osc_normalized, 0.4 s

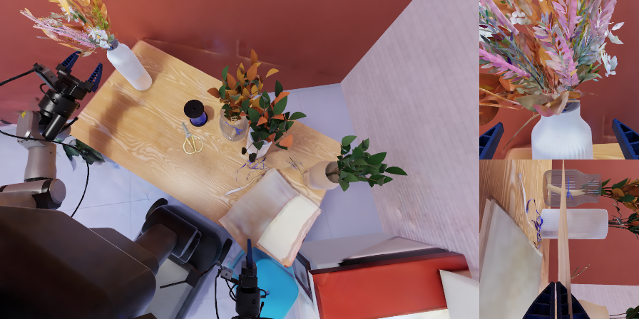R 172 -329 75, 88 47 -8, 8 4 100, 1. L 456 490 257, 99 -5 12, -5 -100 0, 95. Camera 290 -219 850, 18 10 -98, 48 -88 0

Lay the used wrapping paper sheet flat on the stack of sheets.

[0.020, -0.117, -0.032, -0.010, 0.026, -0.048, 1.00, 0.000, 0.000, 0.000, 0.000, 0.000, 0.000, -0.87]
